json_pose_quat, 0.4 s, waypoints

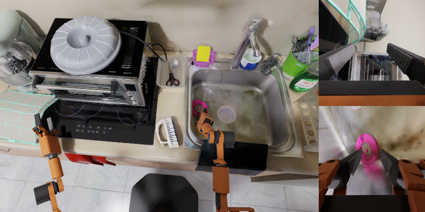R 576 -178 47, 61 0 -79, -76 27 -59, 42. L 426 581 264, 87 48 10, -15 6 99, 71. Camera 176 -14 1037, 40 7 -91, 9 -100 -4
{"right": {"position": [0.576, -0.178, 0.047], "rotation": [0.257, -0.573, 0.753, -0.195], "gripper": 0.042}, "left": {"position": [0.426, 0.581, 0.264], "rotation": [0.417, 0.306, 0.595, 0.615], "gripper": 0.071}}

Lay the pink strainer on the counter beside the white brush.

{"right": {"position": [0.575, -0.172, 0.046], "rotation": [0.256, -0.574, 0.752, -0.195], "gripper": 0.044}, "left": {"rotation": [0.417, 0.306, 0.596, 0.615], "gripper": 0.073}}
